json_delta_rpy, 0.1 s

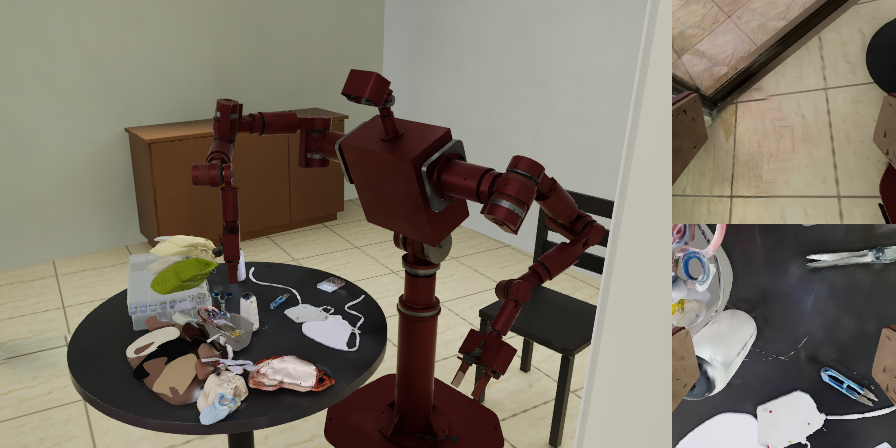R 579 -176 149, 1 -1 -100, -53 -85 1, 74. L 267 406 -54, 68 0 -73, -25 -94 -23, 74. Base. Camera 1342 1176 850, -60 -72 -34, -77 64 0

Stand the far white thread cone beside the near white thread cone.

{"right": {"position": {"x": 0.1, "y": 19.5, "z": -3.3}, "rotation": {"roll": 0.0, "pitch": 0.0, "yaw": 0.2}}}
